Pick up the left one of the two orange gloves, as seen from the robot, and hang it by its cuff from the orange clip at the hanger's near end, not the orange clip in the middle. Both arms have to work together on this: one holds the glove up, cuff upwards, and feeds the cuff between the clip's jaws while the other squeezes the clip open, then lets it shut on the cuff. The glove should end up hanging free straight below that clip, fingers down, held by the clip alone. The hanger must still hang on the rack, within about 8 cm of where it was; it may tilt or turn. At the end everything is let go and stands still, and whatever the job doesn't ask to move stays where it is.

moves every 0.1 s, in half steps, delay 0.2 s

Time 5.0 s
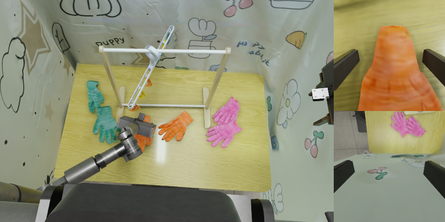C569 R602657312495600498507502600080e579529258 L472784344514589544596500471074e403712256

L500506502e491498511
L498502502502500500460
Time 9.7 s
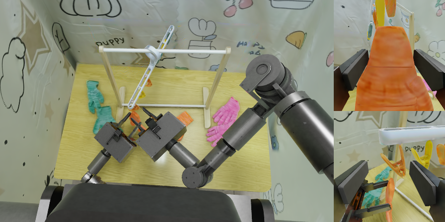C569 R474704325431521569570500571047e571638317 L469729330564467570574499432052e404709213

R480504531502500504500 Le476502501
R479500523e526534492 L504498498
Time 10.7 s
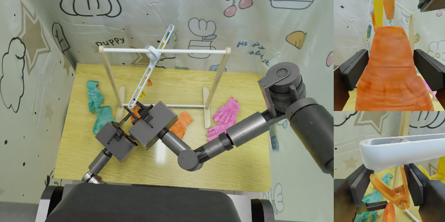C569 R467704335429516569570500572030e583652315 L471728330564467570574499432052e399709214

R504500504500500500488e524522493
R502500504500500500490e527528490
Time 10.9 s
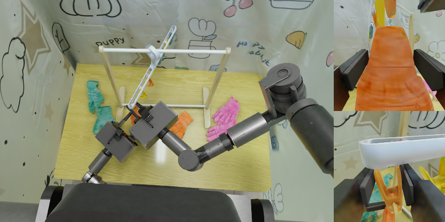C569 R467704335429516569570500572020e584653314 L471728330564467570574499432052e399709214

R506504504498502500492 L502498500e484500501
R502502500500500500494 Le484500501
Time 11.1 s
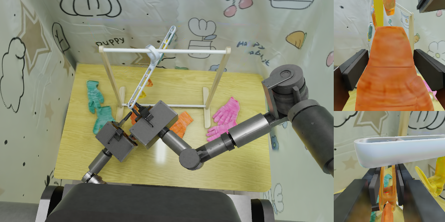C569 R468704336429516569570499572013e586655314 L471727330564467570574499432052e399709214

R500500500500500500494
R500500500500500500494
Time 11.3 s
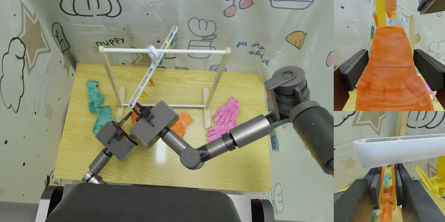C569 R468704336430516569570500571012e587656313 L471727331563467570574499433052e398709214

hold
hold
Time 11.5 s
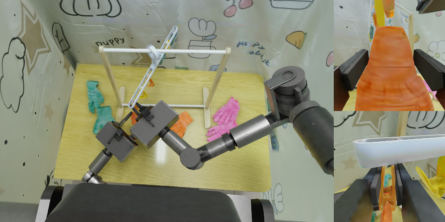C569 R468704336429516569570500571012e587656313 L471727330564467570574499432052e397709214

hold
hold
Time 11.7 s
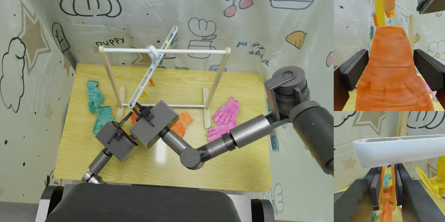C569 R468704336429516569570500571012e587656313 L471727330564467570574499432052e397709214

hold
hold
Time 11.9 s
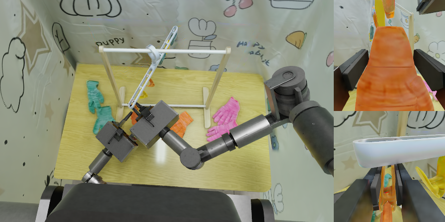C569 R468704336429516569570500571012e587656313 L471727330564467570574499432052e397709214

L500498500
L500496500
L500492500
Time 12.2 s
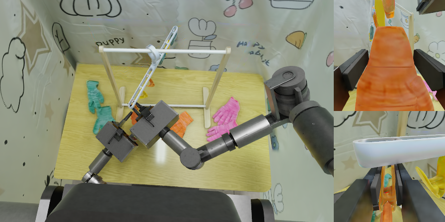C569 R468704336429516569570500571012e587656313 L471727330564467570574499432052e397709214

L500488500
L500486498
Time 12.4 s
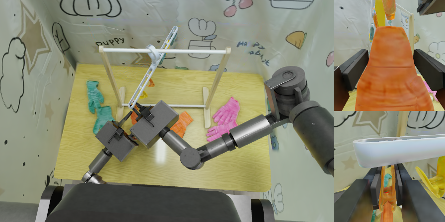C569 R468704336429516569570500571012e587656313 L471726331564467570574499433052e397709214

L500486498
L500486500
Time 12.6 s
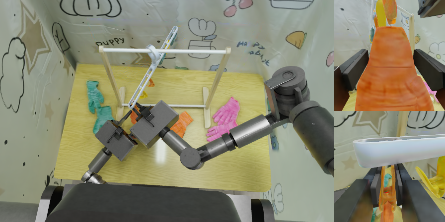C569 R468704336429516569570500571012e587656313 L471725331563467570574500433052e397709214

L500486500e484498497
L500488500e484500497
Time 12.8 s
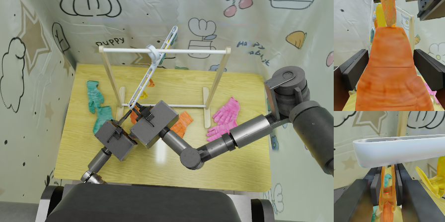C569 R468704336429516569570500572012e587656313 L471723331563467570574500433052e396709213

L502488498
L500490500
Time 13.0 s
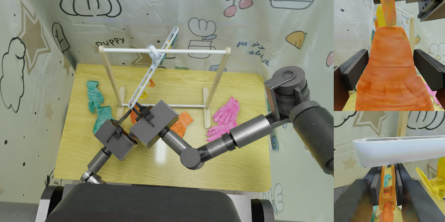C569 R468704336429515569570499572012e587656313 L471723331563468570574499433052e395709212

L500494500
hold
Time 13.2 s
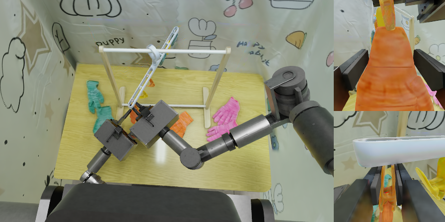C569 R468704336429515569570499572012e587656313 L471721331563467570574499433052e395709212

hold
hold
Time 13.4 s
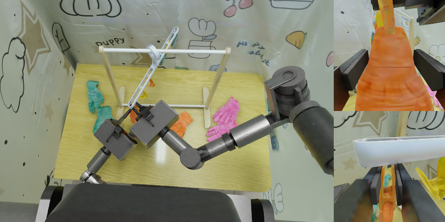C569 R468704336429515569570500572012e587656313 L471721331563467570574499433052e395709212

hold
R500500500500500500514
R500500498500500500506
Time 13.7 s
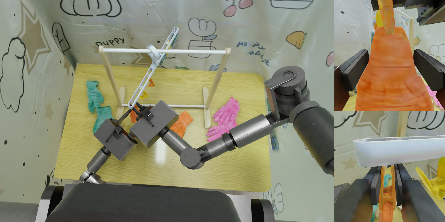C569 R468704336429515569570500572012e587656313 L471721331563467570574499433052e395709212

R498500498500500500509
R496500498500500500510e511520491
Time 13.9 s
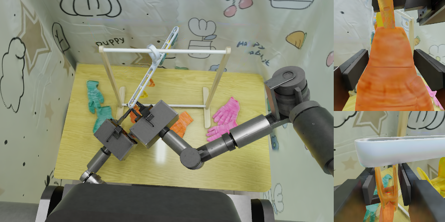C569 R468704336429515569570500572020e587656313 L471721331563467570574499433052e395709212

R496502496500500500516e513528487
R498508496498502500514
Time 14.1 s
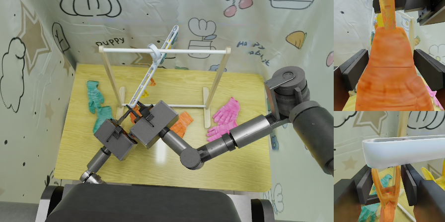C569 R468704336429516569570499572028e587657313 L471721331563467570574499433052e395709212

R505506490
R513502483
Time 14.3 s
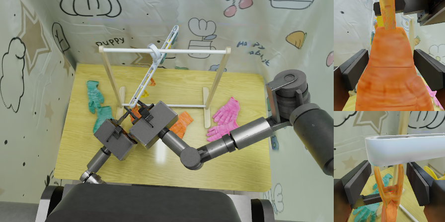C569 R467705335429516569570500572042e588659312 L471721331563467570574499433052e395709212

R521496477e525518490
R528492472e529520490
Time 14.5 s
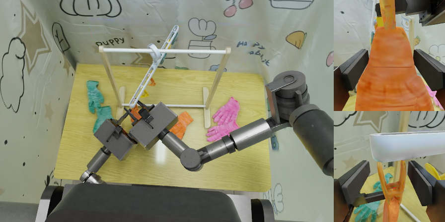C569 R468705334430516569570500571043e589660311 L471721331563467570574499433052e395709212

R532480472498506500516 L500504502
R532466470498508500516 L502508504e491502511
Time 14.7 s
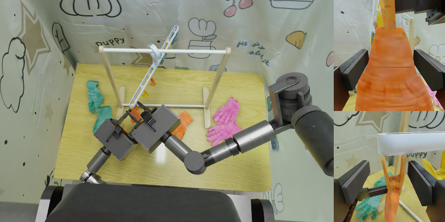C569 R470704331429516569570499572043e591662310 L471721331563467570574499433052e395709212

R524458472498506500523 L504512508e493504514
R519454481500508500520 L505516510
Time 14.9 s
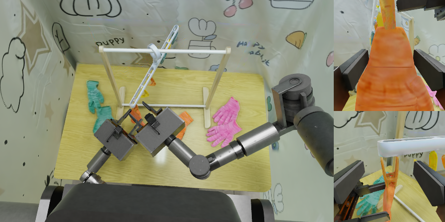C569 R474701329431516571572500570058e593663310 L471721331563467570574499433052e394709212

R511462487500506500500 L505516512
R505476490 L505516512
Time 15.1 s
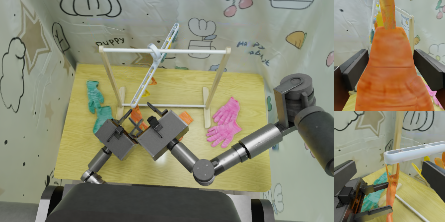C569 R477697326434517573574500567077e593662310 L472723331564467570574499432052e394709214

R502486496 L502512508
R500496498e502510494 L502508506
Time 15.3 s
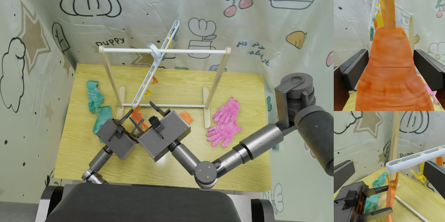C569 R478694325435517574575500566079e593662310 L472725332564467570573499432052e394710216

Re502512494 L502504504500498500514
L500500502500498500507
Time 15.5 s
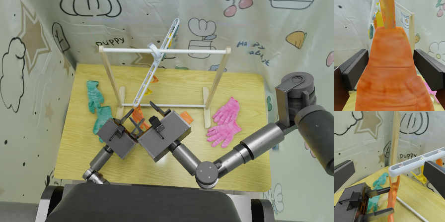C569 R478693324435517574575500566079e593662310 L473726333564467569573499432052e395710217

Le492500500
Le490500503
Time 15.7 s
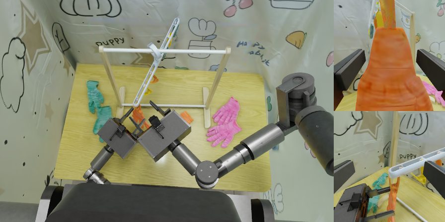C569 R478692325435517574575500566079e593662310 L473726333564467570574499432061e395710217

hold
hold
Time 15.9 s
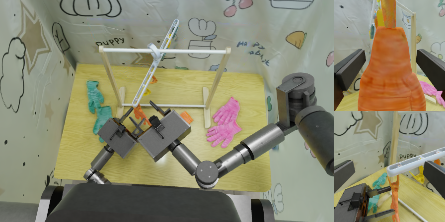C569 R478692325435517574575500566079e593662310 L473726334563467570574499433060e395710217

hold
L498500498500500500516
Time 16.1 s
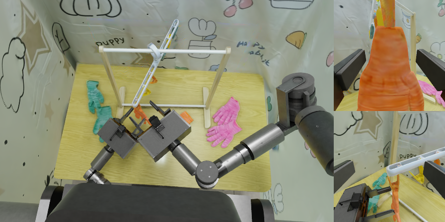C569 R478692325435517574575500566079e593662310 L473726333563467570574499433060e394710217

L496500496500500500516
L493500488500498500500
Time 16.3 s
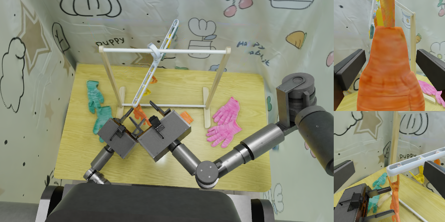C569 R478692325435517574575500566079e593662310 L473726333563467570574499433066e394710217

L491500481500494500500
L488502469498488500500
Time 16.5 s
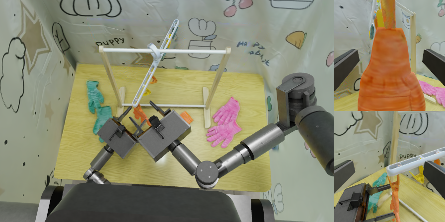C569 R478692324435517574575500566079e593662310 L472726333563467570574499433075e394710216

L486502461498486500500
L486502459498486500505
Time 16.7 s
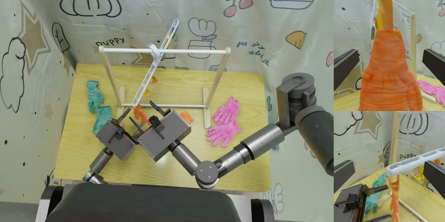C569 R478692324435517574575500566079e593662310 L471726331561467572576500435075e395709214

L486502463500486500505
L488502473500490498500e502488472
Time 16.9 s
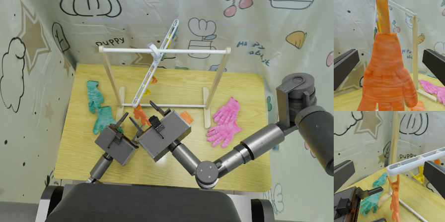C569 R478692324435517574575500566079e593662310 L469726327557468575580500439077e398707208

L493502480498494498500e493492482
L497500488
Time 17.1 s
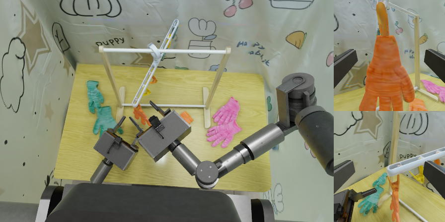C569 R478692324435517574575500566079e593662310 L468726323553467578583500444080e400706204

L500502496
hold
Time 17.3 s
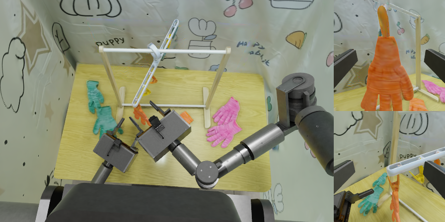C569 R478692324435517574575500566079e593662310 L467726322552467579584499445080e399705202

hold
hold
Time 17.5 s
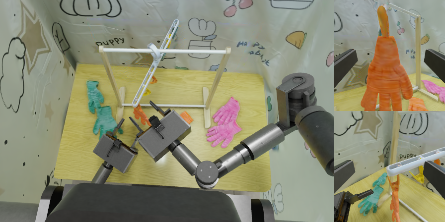C569 R478692324435517574575500566079e593662310 L467726322552467579584499445080e399705202

hold
hold
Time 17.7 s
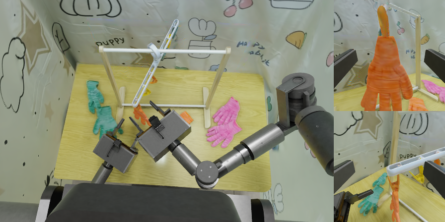C569 R478692324435517574575500566079e593662310 L467726322552467579584499445080e399705202

hold
hold
